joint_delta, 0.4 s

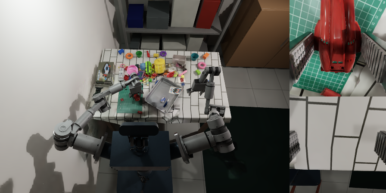R joints -61 80 119 -106 20 140 -3, 450 -417 127, -1 0 -100, 2 -100 0, 81. L joints 16 104 -45 -53 -52 97 -85, 479 63 49, 1 0 -100, 32 -95 0, 53. Camera -200 -37 1321, 47 2 -88, 0 -100 -2

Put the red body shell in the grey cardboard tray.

L502500481498514511498490
